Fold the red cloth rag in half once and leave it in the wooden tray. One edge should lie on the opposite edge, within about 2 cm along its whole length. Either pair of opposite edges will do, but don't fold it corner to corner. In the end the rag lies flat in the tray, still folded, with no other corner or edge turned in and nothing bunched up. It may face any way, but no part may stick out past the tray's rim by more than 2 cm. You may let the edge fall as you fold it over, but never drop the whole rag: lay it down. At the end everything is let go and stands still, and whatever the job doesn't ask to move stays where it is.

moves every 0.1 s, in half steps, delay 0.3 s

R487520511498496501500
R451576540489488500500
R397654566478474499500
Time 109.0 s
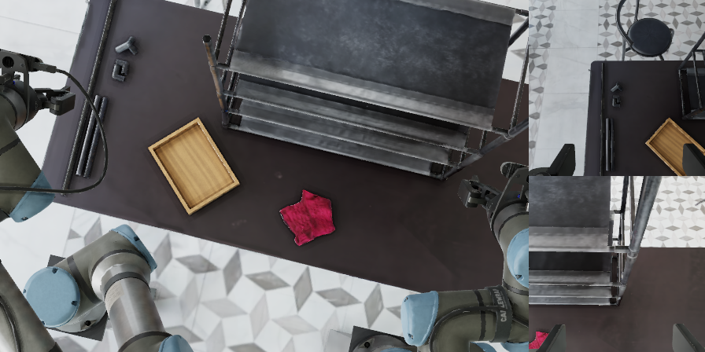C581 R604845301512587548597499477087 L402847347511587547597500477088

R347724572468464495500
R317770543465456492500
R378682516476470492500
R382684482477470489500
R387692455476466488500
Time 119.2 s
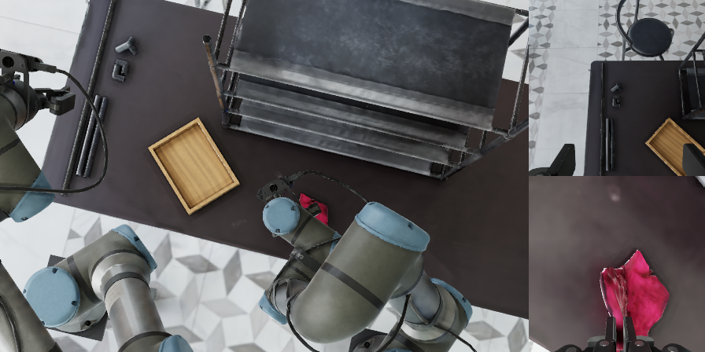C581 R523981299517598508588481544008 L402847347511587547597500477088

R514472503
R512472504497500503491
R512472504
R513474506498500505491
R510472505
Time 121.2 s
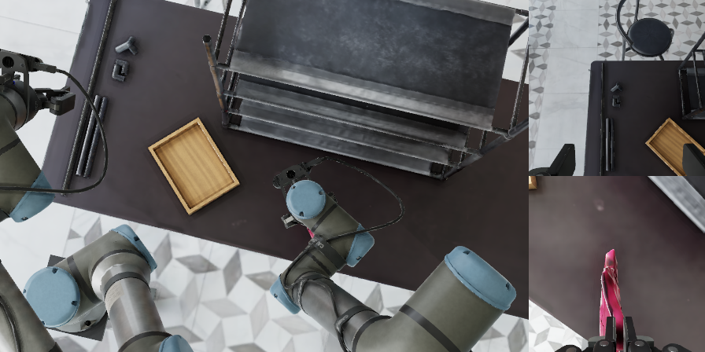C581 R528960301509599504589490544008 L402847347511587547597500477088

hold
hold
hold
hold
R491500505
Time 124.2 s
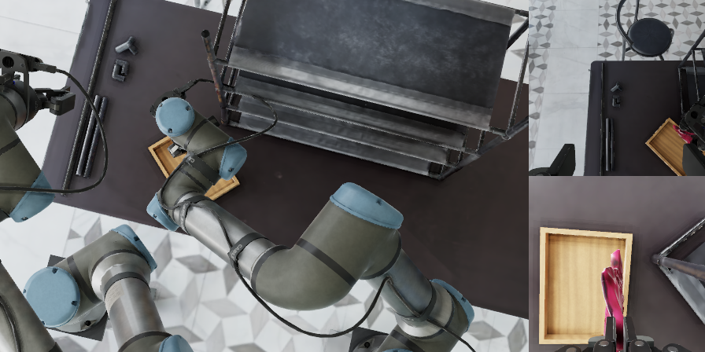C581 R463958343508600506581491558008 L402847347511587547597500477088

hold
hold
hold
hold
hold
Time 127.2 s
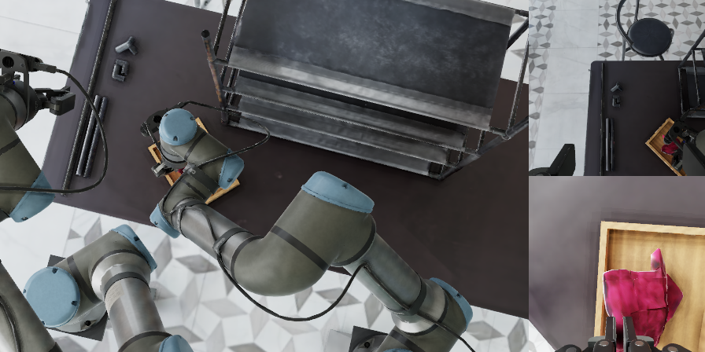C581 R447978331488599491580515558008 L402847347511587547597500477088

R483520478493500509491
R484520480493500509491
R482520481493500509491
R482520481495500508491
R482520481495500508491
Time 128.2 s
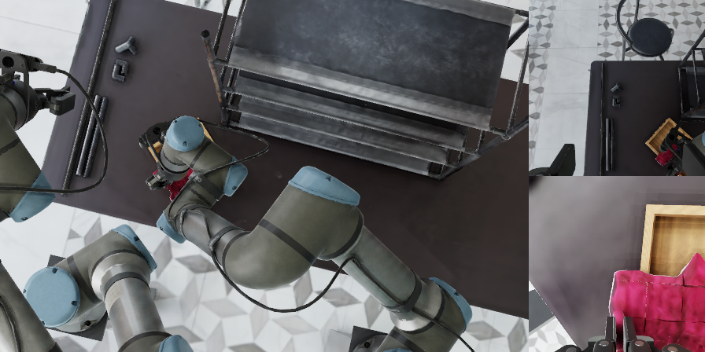C581 R440986322475595482577531556008 L402847347511587547597500477088

R523480515507500489491
R525484516508500488491
R528488517510500488491
R526490518508500488491
R528494517508500488491
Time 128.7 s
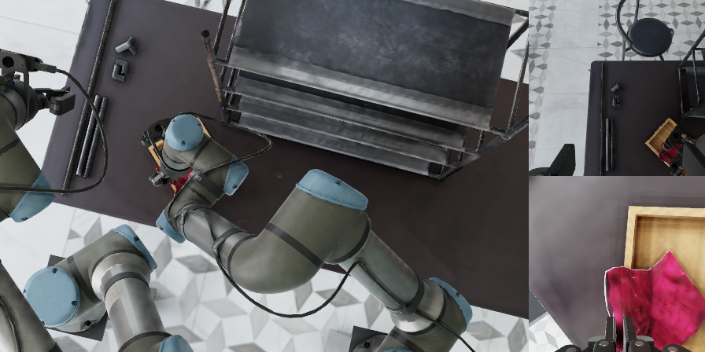C581 R445982325481597486579524557008 L402847347511587547597500477088

R527496520507500491491
R527496520507500491491
R528498517507500491491
R529498519507500491491
R526502518506500493491
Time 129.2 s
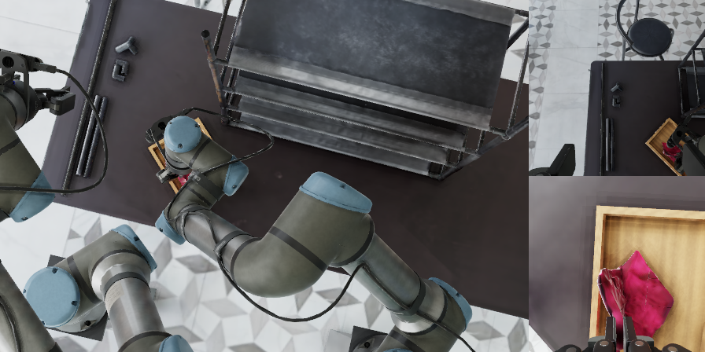C581 R451981329490599492581512558008 L402847347511587547597500477088

R523506517504500494491
R520508514504500494491
R519508512504500494491
R517510511504500494491
R516510509
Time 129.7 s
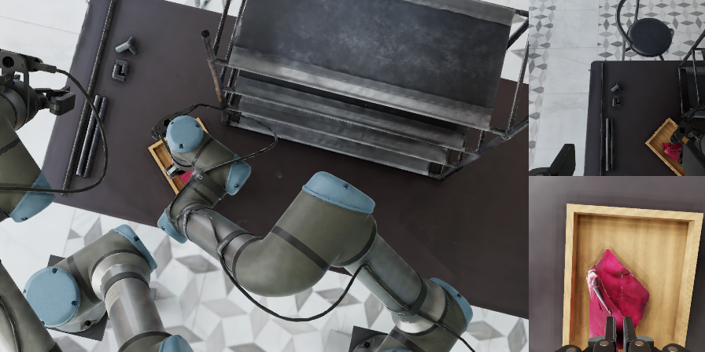C581 R457982332496600497581505558008 L402847347511587547597500477088

R514512508503500497491
R512510508
R511508507503500497491
R511506507
R508504505501500497491
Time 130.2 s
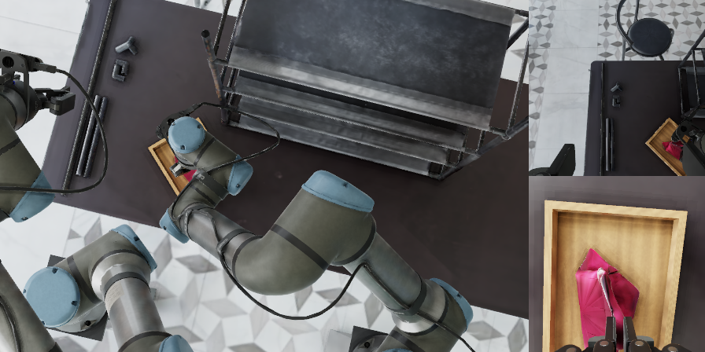C581 R460984334500600500581500558008 L402847347511587547597500477088

R506506504
R506508504501500497491
R504506505
R504504505
R501504504501500497491
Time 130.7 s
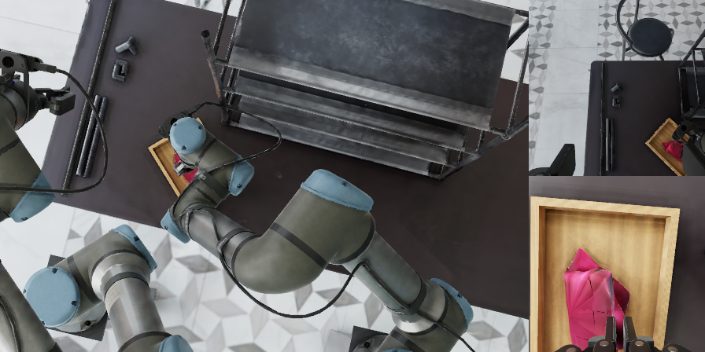C581 R462986335501600501581498558008 L402847347511587547597500477088

R504504505
R503504503
R503502503
R503504503
R503504503
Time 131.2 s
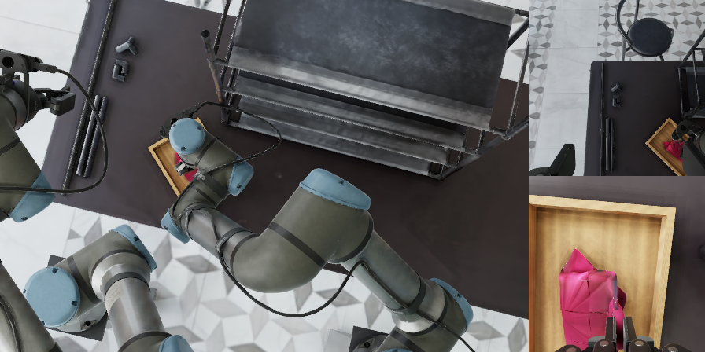C581 R463987336503600502581496558008 L402847347511587547597500477088

R503504503502500499491
R503504503
R505504502
R503504501501500497491
R503504503
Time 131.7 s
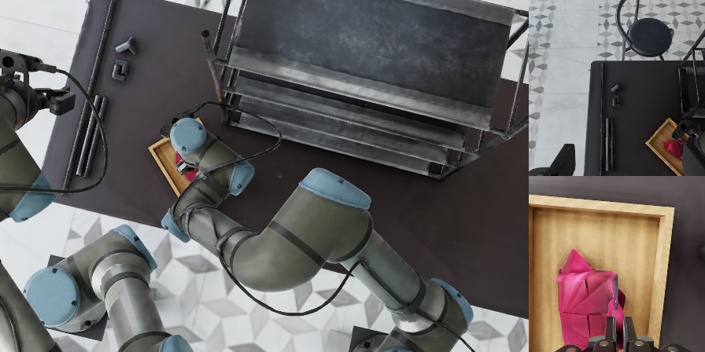C581 R464988337503600502581496558008 L402847347511587547597500477088

R503504503
hold
hold
hold
hold
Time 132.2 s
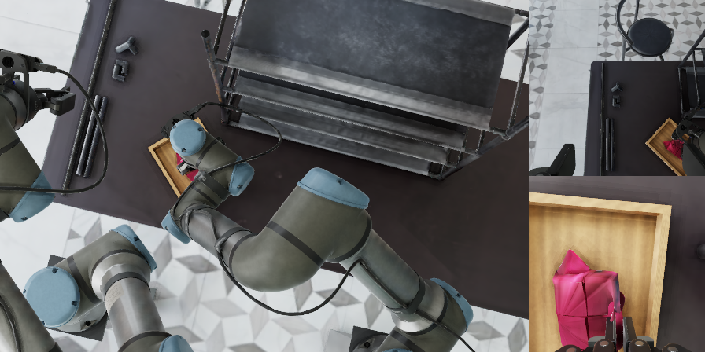C581 R465989337505600503581494558008 L402847347511587547597500477088

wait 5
R501500502500500500514
R503500501500500500512
R505498502500500500512
R505496502
R505484502
R503472501
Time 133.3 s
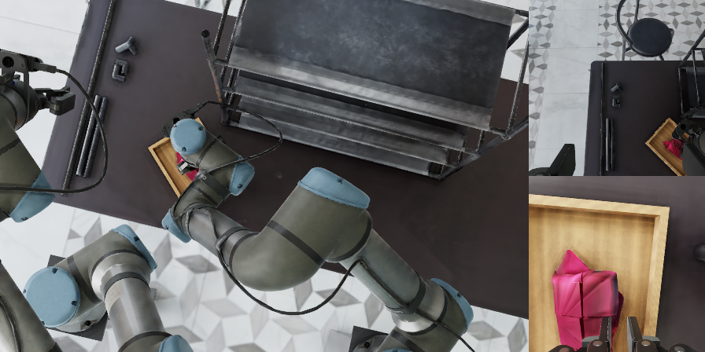C581 R465989337505600503581494558019 L402847347511587547597500477088

R500466500
R500466500
R499468498
R501466497
R500468494
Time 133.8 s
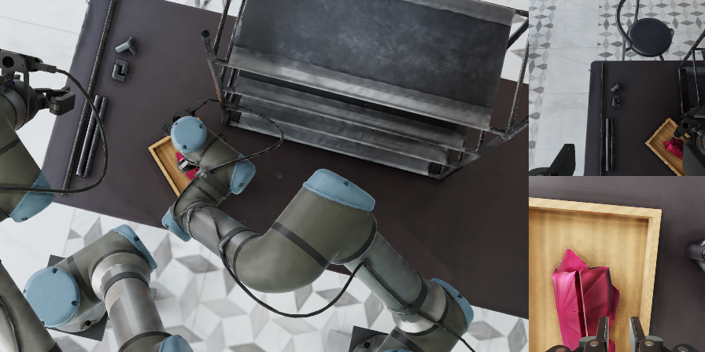C581 R465984338505600503581494558020 L402847347511587547597500477088

R497468493
R496470489
R495470487
R496470482
R494472483
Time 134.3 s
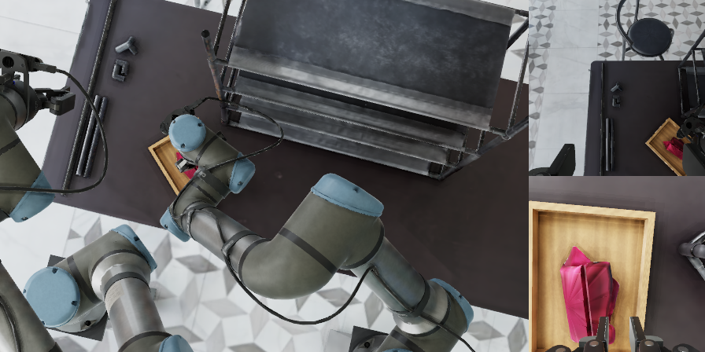C581 R465978337505600503581494558020 L402847347511587547597500477088

R495472481
R493474481
R497482486
R498492494
hold
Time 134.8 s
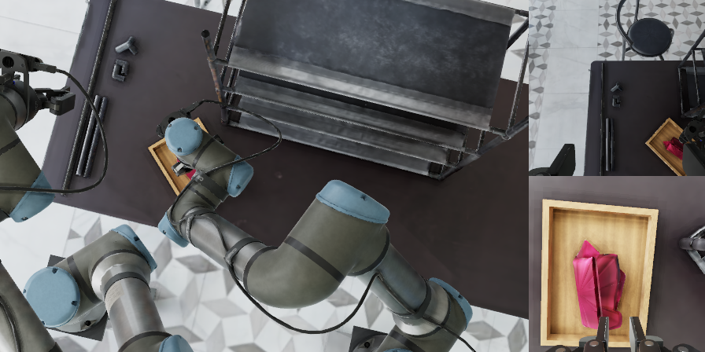C581 R464971333505600503581494558020 L402847347511587547597500477088

hold
hold
hold
hold
hold
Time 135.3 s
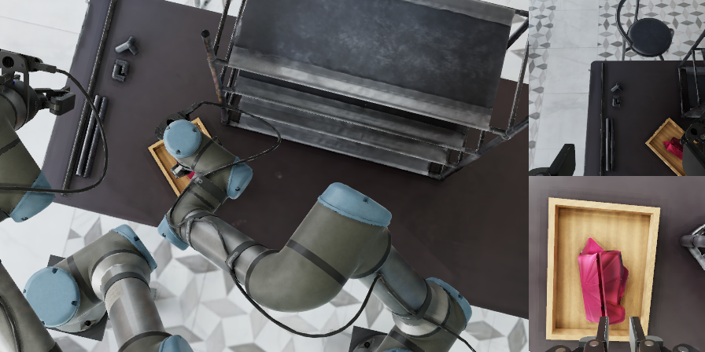C581 R464970332505600503581494558020 L402847347511587547597500477088

hold
hold
hold
hold
hold
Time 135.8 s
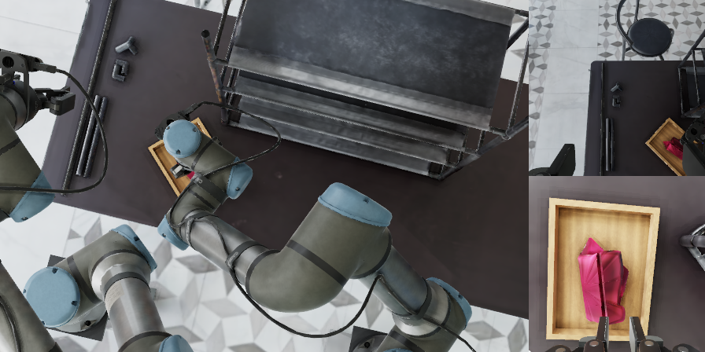C581 R463970332505600503581494558020 L402847347511587547597500477088

hold
hold
hold
hold
hold
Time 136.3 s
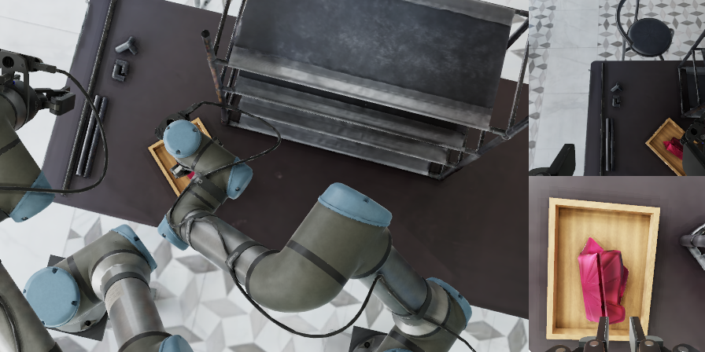C581 R463970332505600503581494558020 L402847347511587547597500477088

done
